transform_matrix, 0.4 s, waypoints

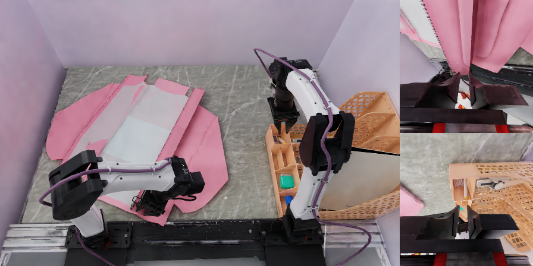R 320 -301 136, -2 -17 -98, 5 -98 17, 21. L 69 164 74, 12 46 -88, -34 -81 -47, 23. Camera -177 8 937, 52 -3 -86, -2 -100 2
right matrix: 0.999 0.048 -0.020 0.320 0.044 -0.984 -0.173 -0.301 -0.028 0.172 -0.985 0.136; gripper: 0.021
left matrix: 0.932 -0.342 0.120 0.069 -0.357 -0.812 0.462 0.164 -0.061 -0.474 -0.879 0.074; gripper: 0.023

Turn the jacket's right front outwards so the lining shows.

left matrix: 0.941 -0.292 0.172 0.078 -0.339 -0.796 0.502 0.174 -0.010 -0.531 -0.847 0.080; gripper: 0.034
